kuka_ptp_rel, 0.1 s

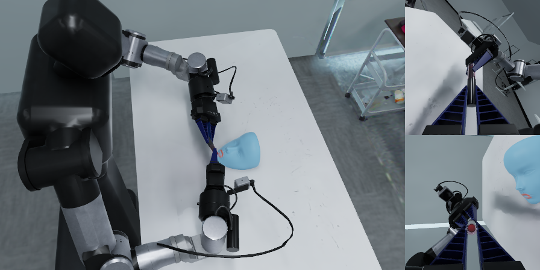R joints -15 -37 8 -89 -123 68 -93, 363 -78 212, 27 96 -7, 2 -8 -100, 17. L joints -31 38 -29 -89 120 58 129, 352 -30 211, 2 -99 -16, -70 -13 71, 16. Camera 230 -629 1144, 9 55 -83, 99 -16 0

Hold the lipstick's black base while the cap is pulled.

R: GRIP(0.0)
L: PTP_REL {A1 0.14, A2 0.08, A3 -0.10, A4 -0.49, A5 -0.16, A6 -0.33, A7 -0.31}
L: GRIP(29.4)
